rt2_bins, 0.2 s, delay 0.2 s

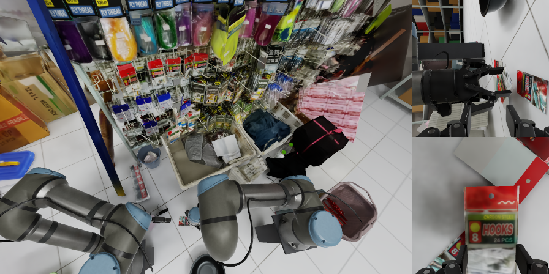R 145 79 42, -2 1 -100, -81 -59 1, 59. L 169 230 114, -17 -97 -17, 3 17 -98, 44. Camera 49 112 1250, 53 -16 -84, -16 -98 8

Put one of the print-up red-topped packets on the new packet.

0 130 139 127 128 128 93 113 128 128 128 128 128 128 128
